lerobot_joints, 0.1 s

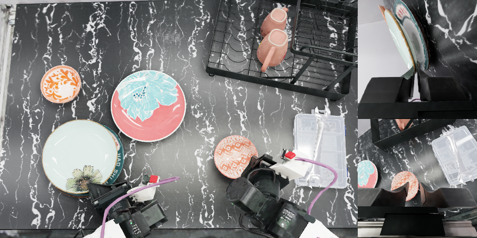R joints 53 67 36 -29 53 71, 244 -171 112, 82 -25 -52, -42 -88 -24, 35. L joints -60 82 26 -36 -61 2, 192 261 53, 75 44 -50, -45 -20 -87, 6. Camera 123 39 1025, 25 0 -97, -1 -100 0
{"right_j1.pos": 52.9, "right_j2.pos": 67.1, "right_j3.pos": 36.4, "right_j4.pos": -29.4, "right_j5.pos": 53.1, "right_j6.pos": 70.6, "right_grip.pos": 39, "left_j1.pos": -60.4, "left_j2.pos": 82.1, "left_j3.pos": 26.0, "left_j4.pos": -35.6, "left_j5.pos": -61.1, "left_j6.pos": 1.8, "left_grip.pos": 7}

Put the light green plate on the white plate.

{"right_j1.pos": 52.9, "right_j2.pos": 67.1, "right_j3.pos": 36.4, "right_j4.pos": -29.4, "right_j5.pos": 53.1, "right_j6.pos": 70.6, "right_grip.pos": 38, "left_j1.pos": -60.0, "left_j2.pos": 82.2, "left_j3.pos": 25.1, "left_j4.pos": -32.4, "left_j5.pos": -58.0, "left_j6.pos": 3.0, "left_grip.pos": 0}
